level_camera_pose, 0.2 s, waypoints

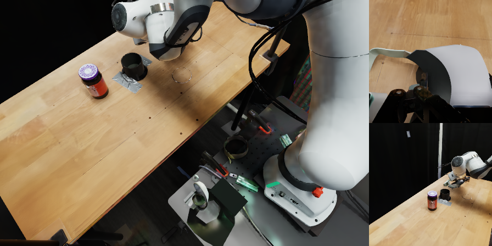R -15 672 726, 47 69 56, 77 0 -64, 75. Camera 770, 0 89 45, 100 0 0
R496668431547569556577500436075

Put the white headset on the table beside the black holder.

R497671436546567558578501437036
